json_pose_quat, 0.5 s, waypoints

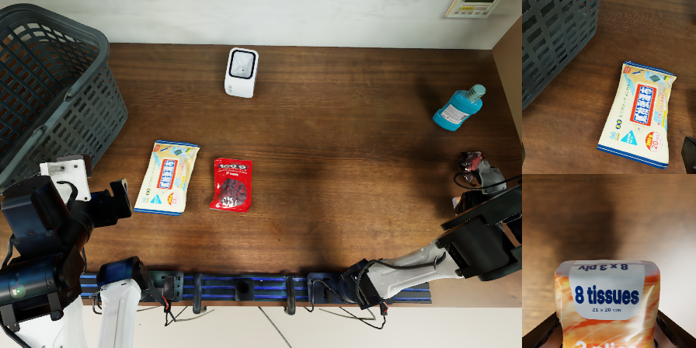R 187 -557 64, 12 1 -99, -3 -100 -1, 47. L 167 280 256, 73 14 -67, 19 -98 1, 95. Camera -29 -26 843, 37 -1 -93, 1 -100 1
{"right": {"position": [0.187, -0.557, 0.064], "rotation": [0.005, -0.998, 0.017, -0.058], "gripper": 0.047}, "left": {"position": [0.167, 0.280, 0.256], "rotation": [0.035, -0.910, -0.089, -0.404], "gripper": 0.095}}

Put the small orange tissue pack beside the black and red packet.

{"right": {"position": [0.199, -0.587, 0.042], "rotation": [-0.001, -0.996, 0.038, -0.080], "gripper": 0.003}, "left": {"rotation": [0.035, -0.909, -0.088, -0.405], "gripper": 0.096}}
